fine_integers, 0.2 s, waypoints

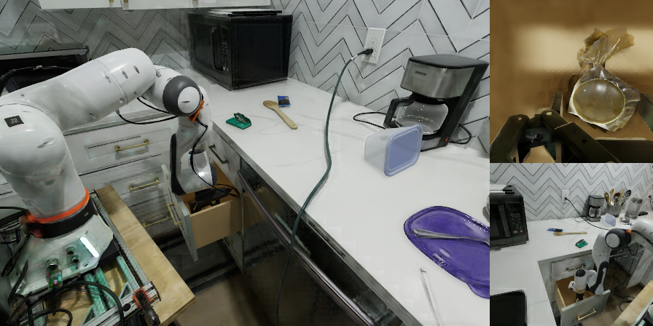R 449 132 -457, -3 -8 -100, -97 24 1, 76. Camera 37 -609 404, 55 62 -56, 74 -67 -1
44882,13185,-45741,18893,-24194,662,7571

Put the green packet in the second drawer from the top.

45441,13655,-40341,17689,-25876,1679,7585
